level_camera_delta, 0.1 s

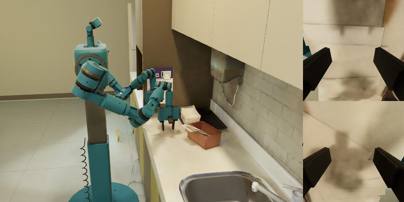R 112 821 1709, -1 100 2, -96 0 -29, 64. L 27 788 1978, 8 99 8, 94 -10 33, 61. Camera 884, 0 34 94, 100 0 0

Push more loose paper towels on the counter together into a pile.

R499504503500500500501 L497505511503498504499
